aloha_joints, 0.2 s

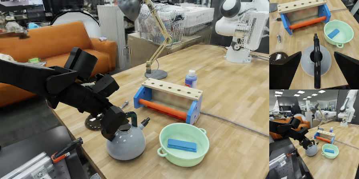R joints 9 78 41 -10 16 17, 358 7 152, 69 -18 -71, -25 -97 0, 74. Camera 96 -318 471, 63 61 -49, 68 -74 -5
[0.156, 1.362, 0.707, -0.170, 0.288, 0.292, 0.86]

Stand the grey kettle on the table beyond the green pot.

[0.148, 1.407, 0.700, -0.115, 0.284, 0.285, 0.65]
